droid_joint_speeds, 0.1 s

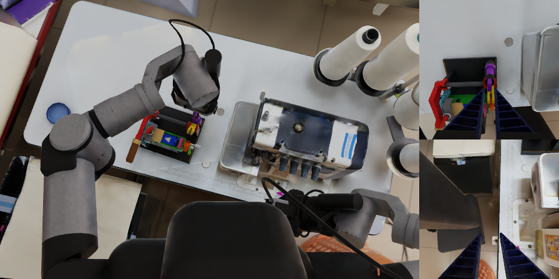R joints -25 -92 74 -137 -63 20 -116, 132 -172 116, 3 60 -80, 98 -18 -9, 31. L joints -76 28 -60 -74 69 90 52, 415 38 167, 5 -2 -100, -37 -93 0, 18. Camera 145 -1 1159, 18 0 -98, 0 -100 0

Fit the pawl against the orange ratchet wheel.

[-0.18, 0.11, 0.29, 0.14, 1.05, 0.32, 1.19, 0.70, 0.00, 0.00, 0.00, 0.00, 0.00, 0.00, 0.00, 0.82]
